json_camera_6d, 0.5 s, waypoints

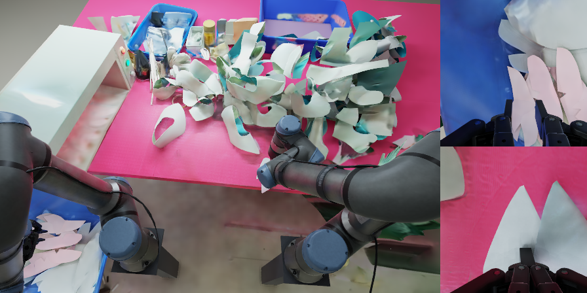R 226 86 1114, -1 52 86, -6 85 -52, 0. L -696 348 995, 6 21 98, -19 96 -19, 26. Camera 1012, 1 -51 -86
{"right": {"position": [0.226, 0.086, 1.114], "rotation": [0.998, 0.056, -0.023, -0.059, 0.853, -0.518], "gripper": 0.000}, "left": {"position": [-0.696, 0.348, 0.995], "rotation": [0.980, 0.171, -0.099, -0.187, 0.963, -0.192], "gripper": 0.026}}

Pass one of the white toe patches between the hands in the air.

{"right": {"position": [0.220, 0.102, 1.104], "rotation": [0.998, -0.044, 0.035, 0.055, 0.854, -0.517], "gripper": 0.000}, "left": {"position": [-0.595, 0.246, 0.941], "rotation": [0.992, 0.109, -0.057, -0.122, 0.943, -0.309], "gripper": 0.040}}
